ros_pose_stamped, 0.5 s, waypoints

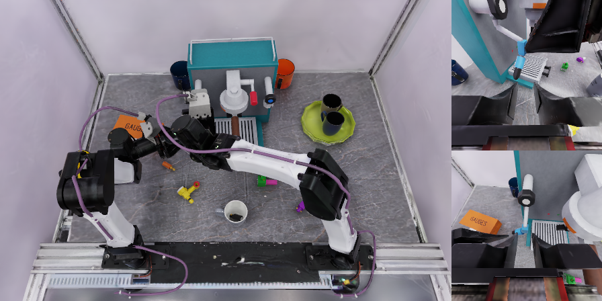R 361 113 203, 93 12 -34, 13 -99 -1, 33. L 349 175 135, 45 -89 0, -89 -45 0, 35. Camera -162 11 952, 49 3 -87, 1 -100 -2
right_pose: {position: {x: 0.3610, y: 0.1130, z: 0.2032}, orientation: {x: -0.817, y: -0.049, z: -0.574, w: 0.041}}
right_gripper: {position: 0.0328}
left_pose: {position: {x: 0.3489, y: 0.1745, z: 0.1347}, orientation: {x: 0.602, y: -0.372, z: 0.602, w: 0.370}}
left_gripper: {position: 0.0351}

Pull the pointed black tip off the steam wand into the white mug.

right_pose: {position: {x: 0.3840, y: 0.1174, z: 0.1960}, orientation: {x: -0.819, y: -0.052, z: -0.570, w: 0.044}}
right_gripper: {position: 0.0340}
left_pose: {position: {x: 0.3489, y: 0.1745, z: 0.1347}, orientation: {x: 0.600, y: -0.372, z: 0.607, w: 0.365}}
left_gripper: {position: 0.0336}
